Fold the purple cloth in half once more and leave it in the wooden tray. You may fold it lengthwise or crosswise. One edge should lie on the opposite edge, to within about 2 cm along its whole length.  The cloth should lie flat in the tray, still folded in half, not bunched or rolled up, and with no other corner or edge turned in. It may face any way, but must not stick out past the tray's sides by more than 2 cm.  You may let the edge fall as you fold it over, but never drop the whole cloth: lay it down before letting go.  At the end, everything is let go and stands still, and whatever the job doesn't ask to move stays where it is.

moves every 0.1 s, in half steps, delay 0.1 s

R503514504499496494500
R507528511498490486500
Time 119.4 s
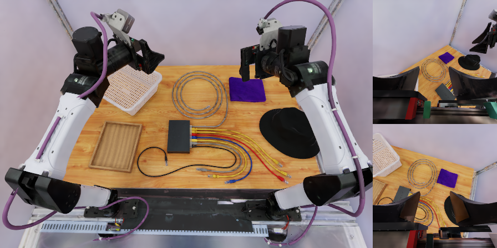C560 R554627382476551583595496530085 L472608381565508575576493435084

R515566524492478467491
R523598539490466450491
R532626552488456436485
R537638557489448428491
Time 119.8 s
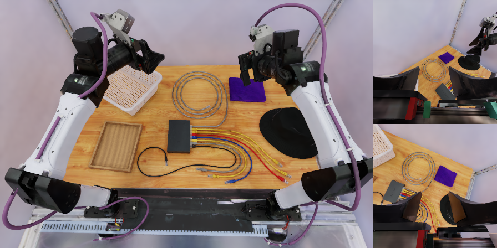C560 R557640385477562575589482542075 L472608381565508575576493435084

R537630561491442424486
R536622565495438425492
R538618567497438425487
R542622568498438423492
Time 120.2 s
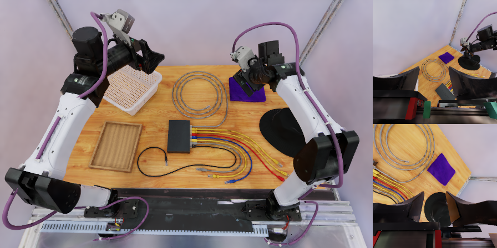C560 R561663392482576562564461566060 L472608381565508575576493435084

R544620566496442423487
R548616568498444423492
R545596562499450431490
R539580555500456439494
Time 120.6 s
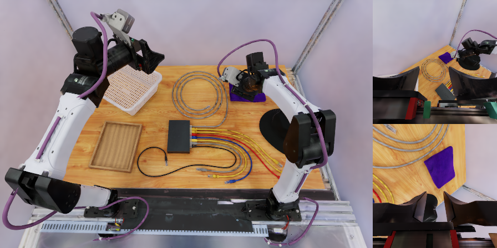C560 R566684400493585552528451583046 L472608381565508575576493435084

R531548544504466454494
R524526535504476464500
R517508524507484477500
R512498518506490485500
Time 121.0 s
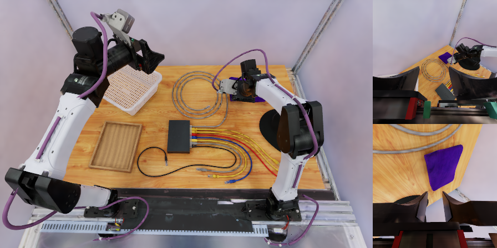C560 R569691404501586551507449586041 L472608381565508575576493435084

R506496513505494491500
R505498509503498494500
R505500507
R505500507
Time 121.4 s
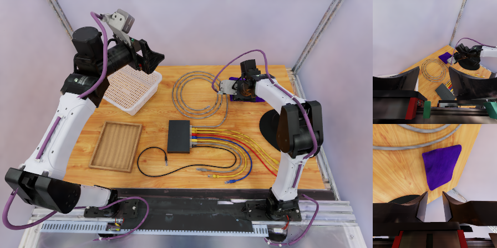C560 R569691405502585552505448585041 L472608381565508575576493435084

R503500506
R503500504
R501498504
R500496502
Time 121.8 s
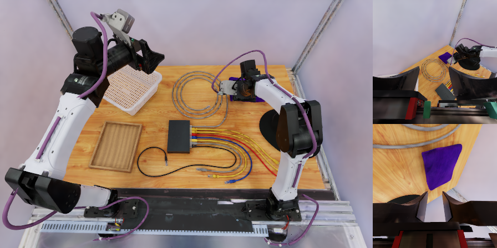C560 R569691406503585552504448585041 L472608381565508575576493435084

R500496502
R500496502
hold
R500496502
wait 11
R503510504
R509526505
R521554511
R529584512
R530602506
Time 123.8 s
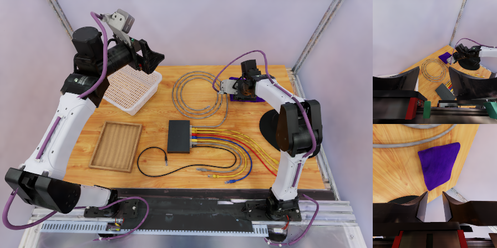C560 R572694409504583555505445583041 L472608381565508575576493435084

R526608501496496500500
R512586500498494502500
R502566500
R496548500
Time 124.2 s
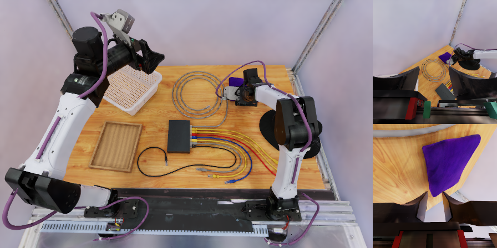C560 R576707409505585553505447584041 L472608381565508575576493435084

R494544497
R495542493496496501495
R497538492494498501495
R497536490494498501494
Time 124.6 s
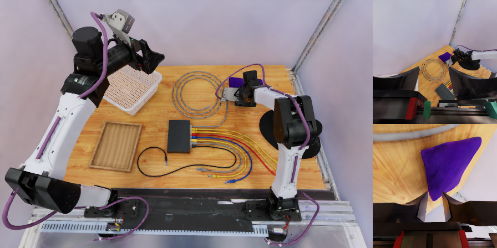C560 R576709411504584555504445584037 L472608381565508575576493435084

R499528494496498501494
R498522500498498502494
R498520502498498502494
R498518504498498502494
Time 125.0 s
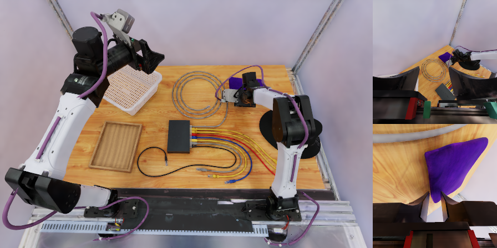C560 R576712411504584554504446584030 L472608381565508575576493435084

R497516506498498502494
R498514504498498502494
R498514500498498502494
R498512498496498501494
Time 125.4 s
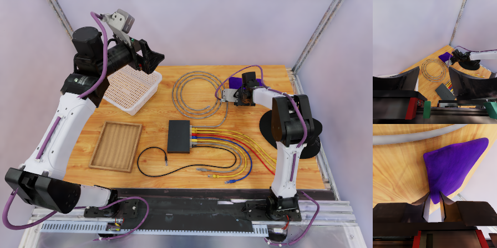C560 R576712412504584554504446584022 L472608381565508575576493435084

R499512496496498501494
R499512496496498501494
R499512494496498501494
R499512494496498501494
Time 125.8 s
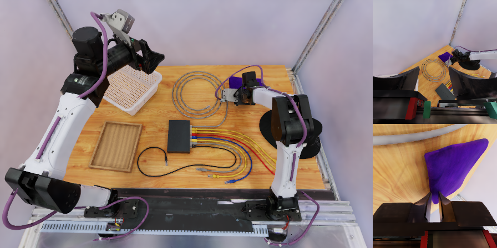C560 R576712413504584554504445584016 L472608381565508575576493435084

R499512494496498501494
R499512494496500501495
R499510494496500500495
R499508494498500500495
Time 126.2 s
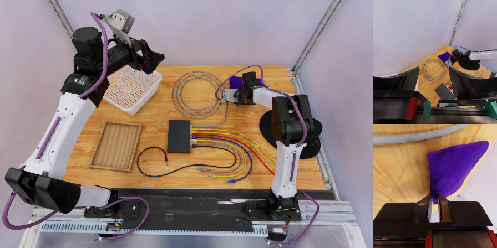C560 R576712413503584554503446584013 L472608381565508575576493435084

R499508494498500500507
R499506494
R499506494
R499506494
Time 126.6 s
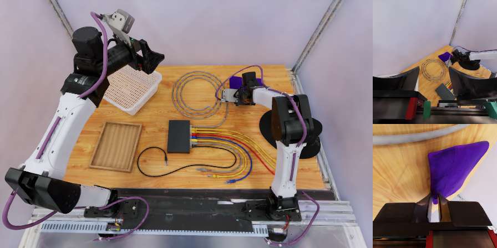C560 R576713413503584554503446584013 L472608381565508575576493435084

R499506494
R499506494
R499506494
R499506494
R499506494
R499506494
R500490498
R500474502502500500500
R501442510504500500500
R500412518508500499500
R499378524512500500500
R498346534520500499500
R491308539528496500500
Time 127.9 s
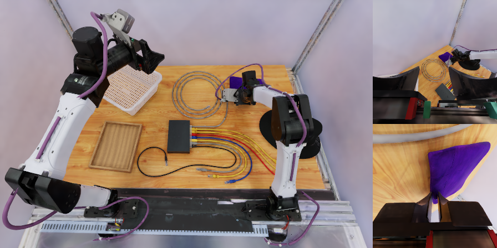C560 R576711412503586550503450586013 L472608381565508575576493435084

R485280542536492501500
R475268535540490501500
R469270524540486499500
R441298501536476501500
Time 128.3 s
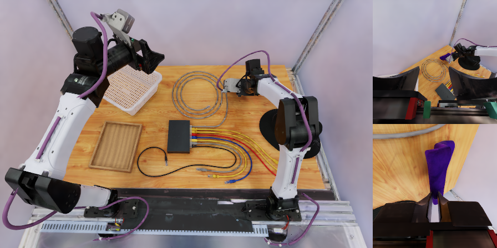C560 R574690415501582558502442582013 L472608381565508575576493435084

R419320484532466502500
R390354458530454504500
R371384435528444505500
R357414416526440505500
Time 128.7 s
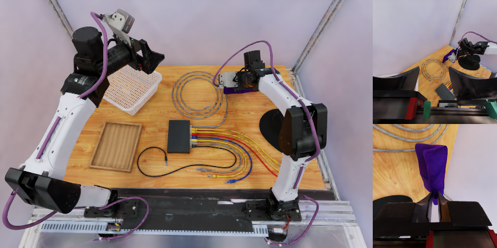C560 R560677408488578561488438577013 L472608381565508575576493435084

R349420419529436508500
R346416428533436512500
R345410432534436514500
R345408434536438517500
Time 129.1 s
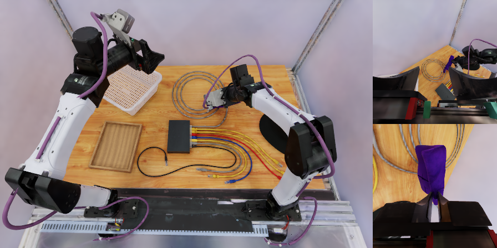C560 R538678391468578553466438571013 L472608381565508575576493435084

R343410430536438519500
R342414426534438518500
R342414424534438520500
R342414424532438520500
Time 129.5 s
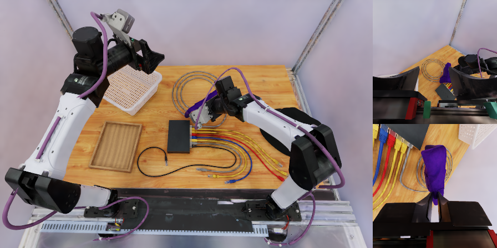C560 R515677376449574543449434555013 L472608381565508575576493435084

R345416420531438522500
R345416420529438524500
R345420418529438524500
R348430423525444523500
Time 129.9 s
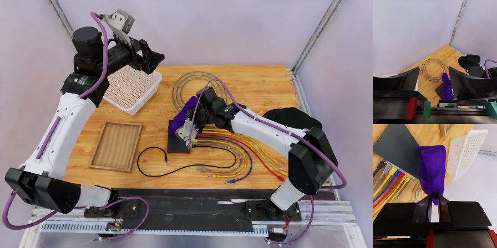C560 R493675361434570528439429535012 L472608381565508575576493435084

R350438427523450525500
R355440435521458525500
R356430444523464529500
R368418457522470533500
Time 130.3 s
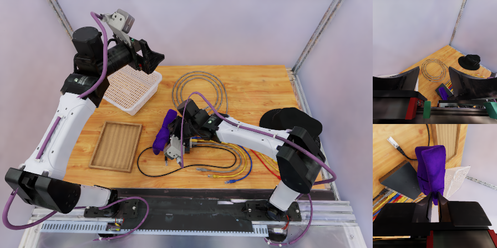C560 R475680346429570511433428520012 L472608381565508575576493435084

R381414467520476533500
R409414483518482531500
R426412495519488529500
R445410503519492527500
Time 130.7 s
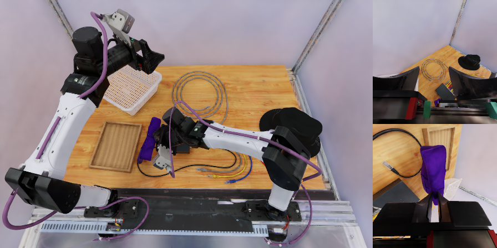C560 R464680339426567504434426513012 L472608381565508575576493435084

R454412510517494526500
R460412513517496524500
R462414513517496524500
R464414514517496524500
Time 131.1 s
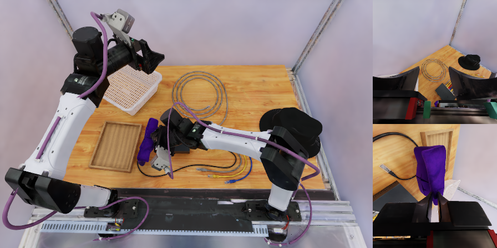C560 R462680339425566504435425512012 L472608381565508575576493435084

R464414514517496524500
R468422512515496522500
R479440507512498516500
R490464501507498509500
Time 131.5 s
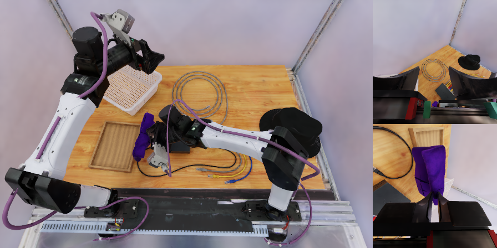C560 R458672341420559507441419506012 L472608381565508575576493435084

R500480498
R504486499
R504486500
R504488500
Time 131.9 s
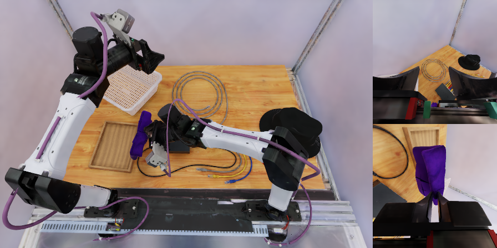C560 R457670341419558507443418505012 L472608381565508575576493435084

R504494500
hold
R504506500
R502506500
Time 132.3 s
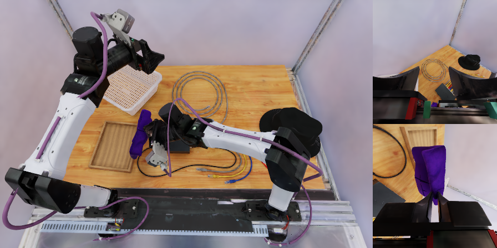C560 R457669341418557507443418504012 L472608381565508575576493435084

R502506500
R502506500
R502506500
R502506500
R502506500
R502506500
R502506500
R502504500
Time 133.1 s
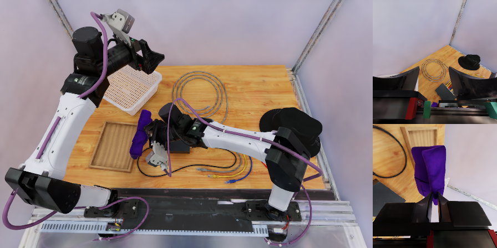C560 R458669340418557507443418505012 L472608381565508575576493435084

R502504500
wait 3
R494512501
R486522500
R466546500
R448572499
R427594501
R419598504
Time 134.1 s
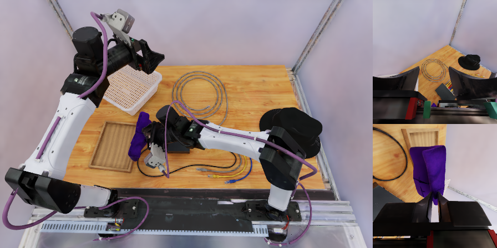C560 R453677339419559505441419504012 L472608381565508575576493435084

R412574511501506504500
R407550515503506508500
R403538516503506508500
R405540516501506506500
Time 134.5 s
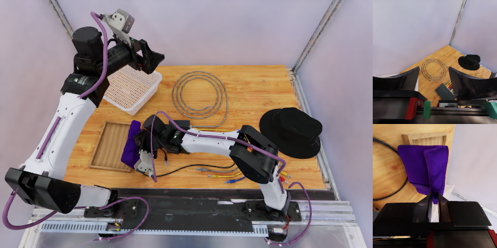C560 R440687340419559505441419503012 L472608381565508575576493435084

R407548515500506504500
R412558511500506502500
R416564510498506500500
R419568506496506498500
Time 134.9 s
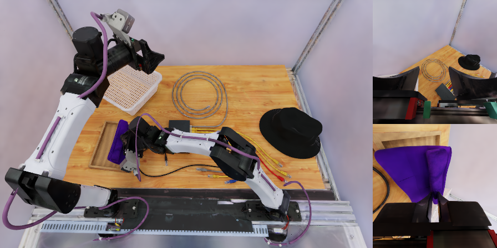C560 R426691342417555506445417502012 L472608381565508575576493435084

R421570506497506496500
R423572504495506493500
R437570502495506491500
R454570500493506489500
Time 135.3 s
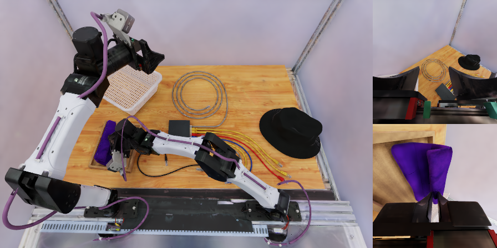C560 R411695344415553506447415501012 L472608381565508575576493435084

R480564498494506487500
R496554498494506487500
R506548497495506489500
R506542497495506491500
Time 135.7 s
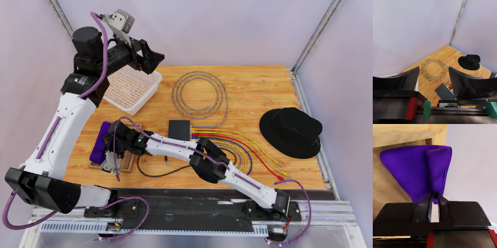C560 R408698344416555506445416502012 L472608381565508575576493435084

R504540497495506491500
R504540497495506493500
R505536495497504494500
R502530496497502496500
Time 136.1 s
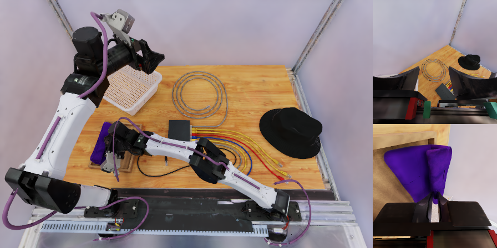C560 R408700344418556507444417504012 L472608381565508575576493435084

R502518496
R502512498
R502506500
hold
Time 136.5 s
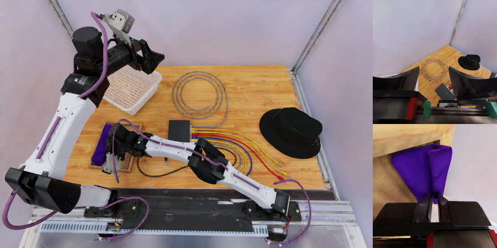C560 R409702344418557507443418505012 L472608381565508575576493435084

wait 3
R512502500
R522504499
R545502498
R561488496
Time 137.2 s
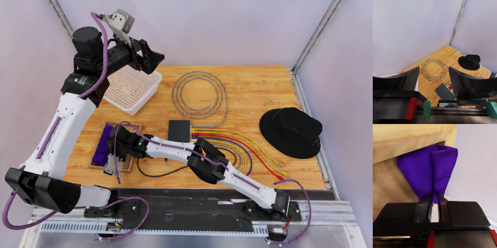C560 R410705343418556507444417505011 L472608381565508575576493435084

R573486495500500496507
R575488497
R575492499
R573492499
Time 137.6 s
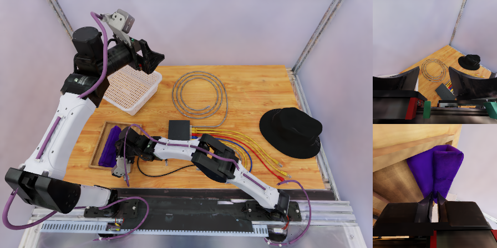C560 R421705341418557508443418506009 L472608381565508575576493435084

R575498499500496496507
R575504499499496496500
R563498500
R554494501
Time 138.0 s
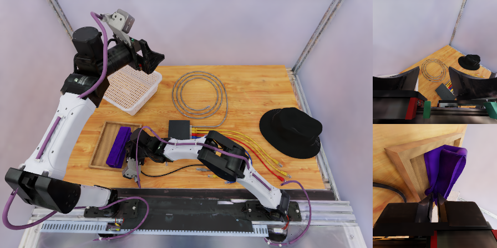C560 R431707340419558508442419506009 L472608381565508575576493435084

R536492502
R524492503
R516490504
R516492504
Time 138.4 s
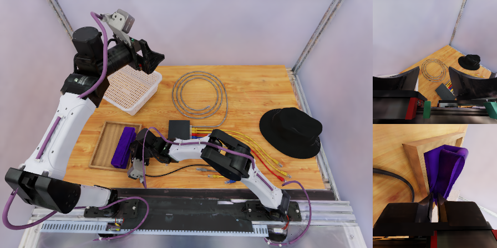C560 R433707340419558507443418506009 L472608381565508575576493435084

R516492504
R513492506
R509494505
R506496503
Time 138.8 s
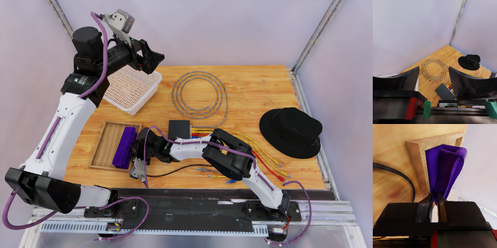C560 R435706340419558506442419505009 L472608381565508575576493435084

R504496500
hold
hold
hold
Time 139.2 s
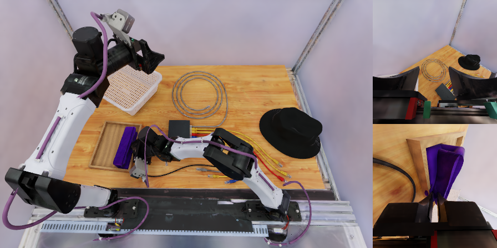C560 R435706340419559506441419505009 L472608381565508575576493435084

hold
hold
R500498500502500500514
hold
R502498500500500500512
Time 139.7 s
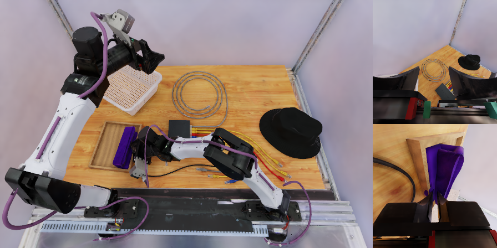C560 R435704341419558506442418504021 L472608381565508575576493435084

R504506500
R514494500500502498505
R524480499
R520454502500502502500
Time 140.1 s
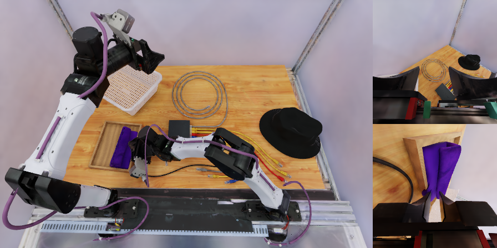C560 R436703340419558506442419504025 L472608381565508575576493435084

R507428507499502506500
R490416513500500512500
R480412512502500514500
R475428507502498514500
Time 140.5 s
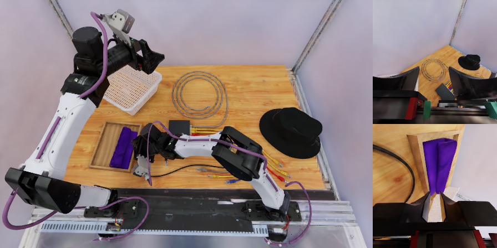C560 R440699341420560507440420506026 L472608381565508575576493435084

R471440506502498514500
R473446505502498514500
R473446505502498514500
R471446506504498517500
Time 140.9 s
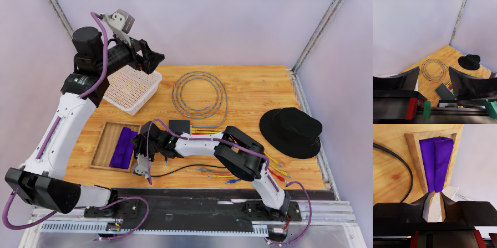C560 R440698341421561507440420506026 L472608381565508575576493435084

R471444506504498517500
R473448505504498517500
R479460503502500512500
R488474500501500508500
